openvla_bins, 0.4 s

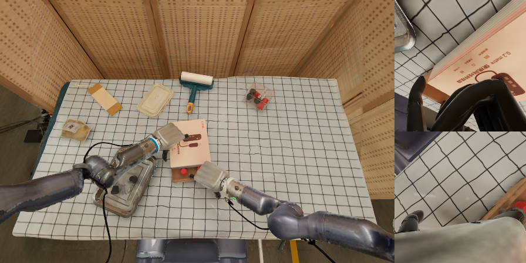R 32 208 669, -13 66 74, -77 -54 34, 106, tips -3 66 143, -4 161 140, -23 81 103, -33 82 79, -50 83 72. L -90 68 712, 27 65 72, 62 -68 38, 103, tips 23 64 141, 30 156 143, 35 78 87, 45 82 70, 57 85 57. Camera 748, 0 -37 -93

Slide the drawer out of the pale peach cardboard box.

131 158 116 128 128 128 255 128 128 128 128 128 128 128 128 128 128 128 128 128 128 128 128 128 128 128 128 128 255 128 128 128 128 128 128 128 128 128 128 128 128 128 128 128
